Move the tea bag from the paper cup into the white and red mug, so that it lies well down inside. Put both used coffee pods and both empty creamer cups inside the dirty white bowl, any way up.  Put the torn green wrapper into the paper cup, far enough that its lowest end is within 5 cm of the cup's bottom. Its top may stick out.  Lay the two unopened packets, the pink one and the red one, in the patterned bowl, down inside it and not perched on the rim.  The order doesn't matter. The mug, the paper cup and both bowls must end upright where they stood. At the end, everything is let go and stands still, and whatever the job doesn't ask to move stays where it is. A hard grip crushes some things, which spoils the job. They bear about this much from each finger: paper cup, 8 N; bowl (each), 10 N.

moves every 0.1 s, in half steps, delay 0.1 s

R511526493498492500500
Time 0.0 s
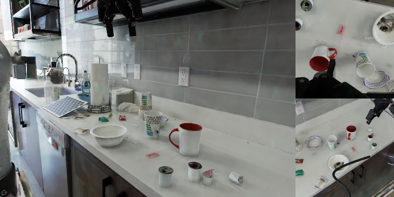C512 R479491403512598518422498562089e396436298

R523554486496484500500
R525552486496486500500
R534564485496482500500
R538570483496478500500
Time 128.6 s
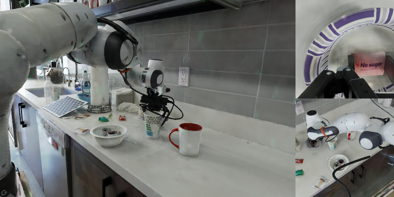C512 R512593515502599514402499522046e462497400

R512488503497502492490
R510488503497502492514
R508488501497502492512
R508488501497502492512
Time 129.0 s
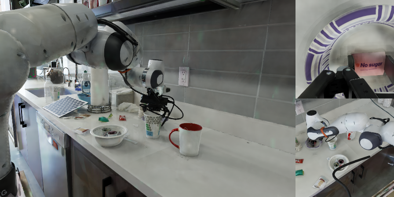C512 R513593515504599514403501522051e462498400

R506488501497502494507
R504490500
R502492498
R501496494
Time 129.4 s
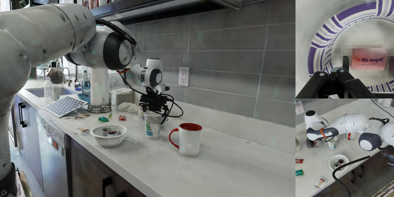C512 R514591516507599513403504523058e461498401

R501500494
R498500496
R498500496
hold
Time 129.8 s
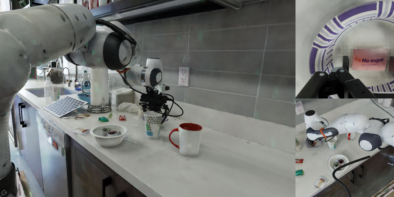C512 R514591515507599512403504523058e461498401

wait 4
R498472500502498502500
R498442500502496502500
R473412512508488503500
R448392521510482503500
R419418527510480505500
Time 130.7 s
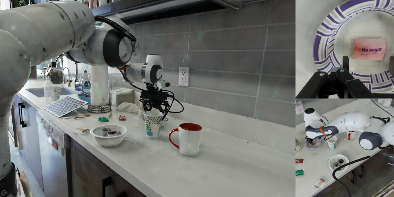C512 R513583518507599516402504521058e460494400

R405450529510480503500
R401482529508480503500
R401502533510480501500
R404508535510482501500
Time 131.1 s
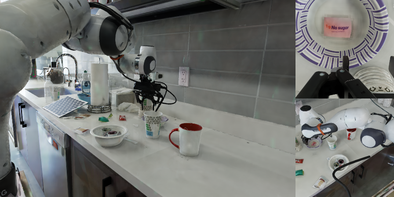C512 R499576524504598520401501514058e457487401

R410506536510482499500
R412502538510482499500
R412500540510484499500
R414500542512484499500
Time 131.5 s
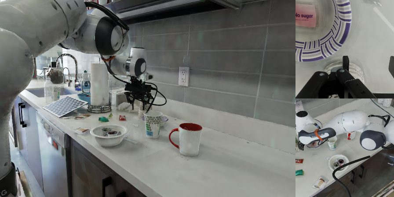C512 R486577530502597523400500508058e452487402

R414504544512484499500
R418506543512484499500
R426510541512486499500
R449508533510490499500
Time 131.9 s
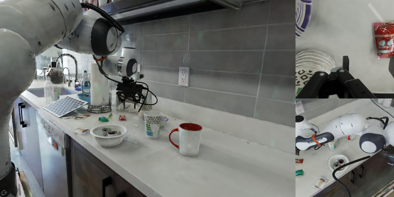C512 R473577535500596526400500502058e448488404

R461514529510490499500
R469518527510490499500
R473520528510490499500
R473520528510490499500
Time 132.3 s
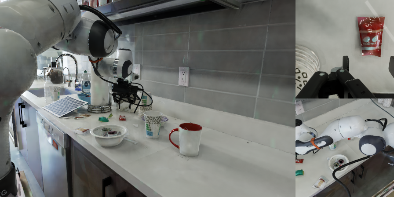C512 R468579537499596528400500499058e446489405

R477514528510492499500
R486514525510492499500
R490514523508492499500
R494518520508494499500
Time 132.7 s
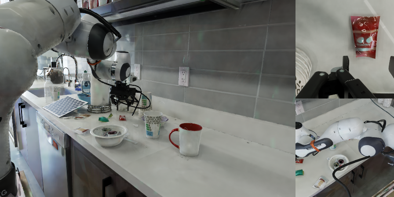C512 R466582538499596529400500497058e446491405

R496518520508494499500
R494518520508494499500
R494512520508494499500
R494506520508494499500
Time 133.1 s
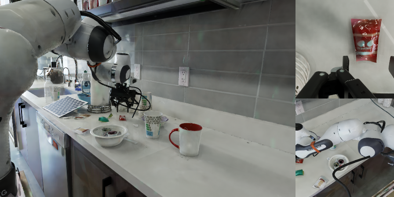C512 R466584538499596529400500497058e446492405

R494500520508494499500
R494498520508494499500
R494498518508494501500
R497502514506494501500
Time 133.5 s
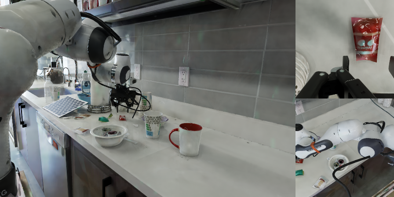C512 R466584539499595530400500496058e446493406

R497502510
R499502506
hold
hold
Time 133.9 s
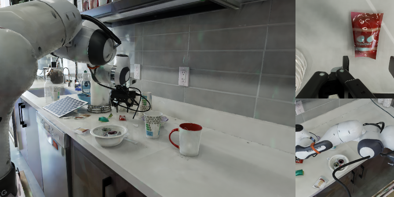C512 R465585541498595532400500494058e446494406

hold
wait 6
R500514498
R500526500
R502532502
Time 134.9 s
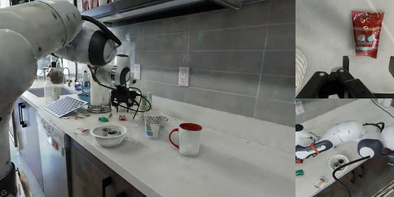C512 R465586540498595532400500494058e446495406

R502532504
R501528506
R501522506
R501514506
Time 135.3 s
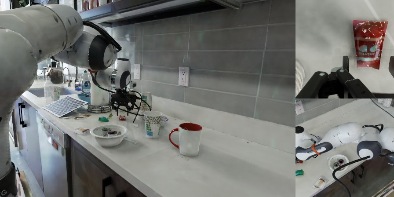C512 R466591540498595531400500494058e446498406

R499514508
R499514506
R499514506
R499510506502502498482
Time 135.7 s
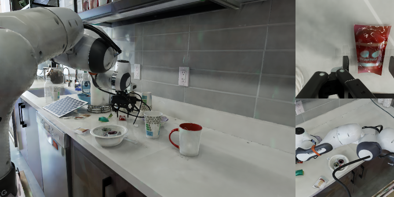C512 R466593540498595531400499494058e446500406

R499504508502502498482
R499500508502500498484
R499498508502500498495
R497500506
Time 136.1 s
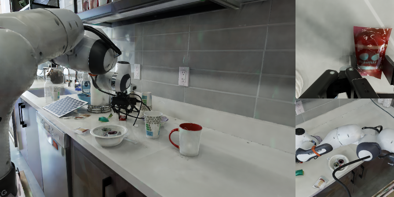C512 R466594540498595531400499494039e446501406

R497500506
R497500506
R498500504
hold
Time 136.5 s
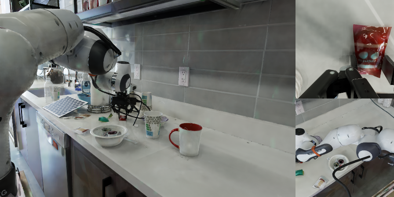C512 R465593541498595532400500494039e446501406

hold
hold
R504500498500502500460
R504500498500502500460
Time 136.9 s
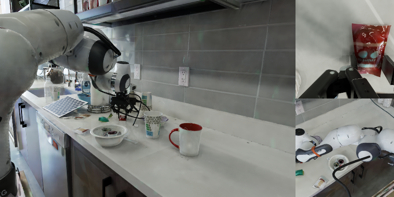C512 R465593541498595532400500494038e446501407

R502500498500502500463
R500500498500502500468
R498500498500500500468
R498500498500500500468
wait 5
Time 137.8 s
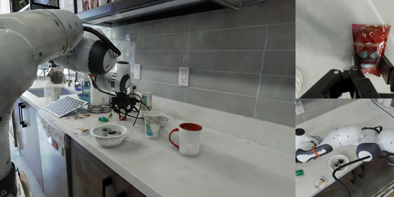C512 R466593541498594533400500494032e446501407

hold
hold
hold
hold
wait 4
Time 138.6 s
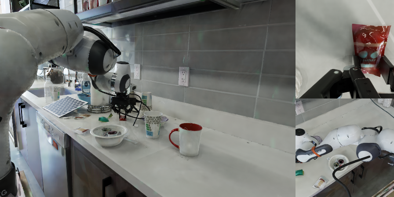C512 R465594541498594533400500494032e446501407

hold
hold
hold
hold
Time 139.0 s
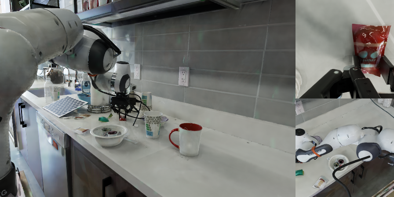C512 R465594541498595533400500494032e446500406

R504470498500510500490
R508440499500516500490
R531422489500530500490
R552414477500542500490
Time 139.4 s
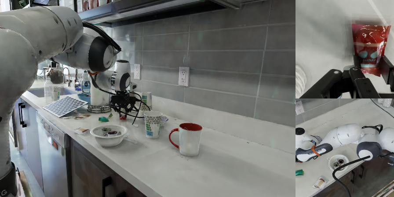C512 R467589541500594533400500501032e446496406

R570434464498544500490
R578456457498544500490
R574474459500538500490
R574484461500538500490
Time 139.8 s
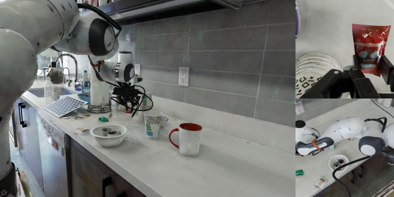C512 R480580536508595531403500524032e447487404

R574486461500536500490
R572484464502536500490
R571480466502536500490
R571478468502536500490
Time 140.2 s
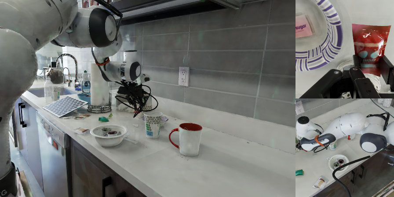C512 R493579529515595529410501543032e449483402

R569480470502534500490
R569482470502534500490
R571484470502536502490
R563486474502532502490
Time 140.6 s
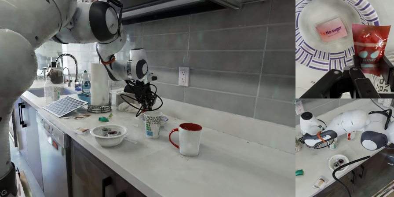C512 R506576523521594526420501560032e451480401

R559506475500538502490
R550522476500540502490
R529524487498532502490
R512540497498526502490
